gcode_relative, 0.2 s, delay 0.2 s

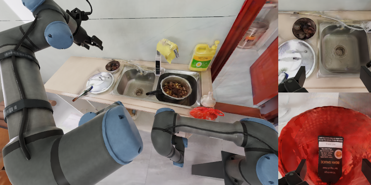R 340 -86 359, 75 -17 -64, -22 -98 0, 87. L 370 454 1232, 47 -2 -88, 0 -100 2, 87. Camera -106 9 1573, 52 26 -81, 27 -95 -13

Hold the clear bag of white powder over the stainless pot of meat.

T1 G91 G1 X-33.9 Y2.8 Z31.4 A0.4 B1.3 C0.0 S87.4
T2 G91 G1 X0.0 Y0.0 Z0.0 A0.0 B0.0 C0.0 S87.6
